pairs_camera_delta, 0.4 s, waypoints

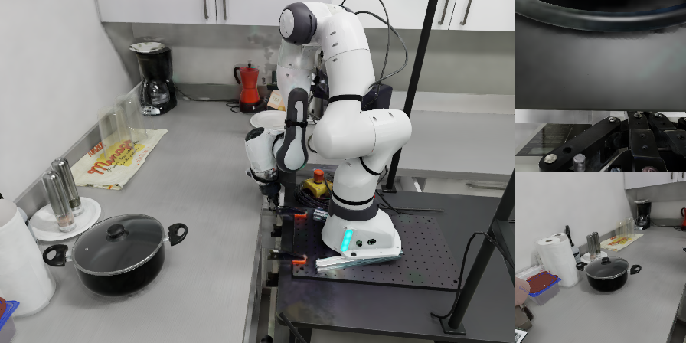R 77 161 1386, 26 84 48, -10 52 -85, 1. Camera 844, 0 -84 -54

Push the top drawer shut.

position x=+1 y=-11 z=+45 rotation rx=+5.9 ry=+0.4 rz=-0.2 grip=-1
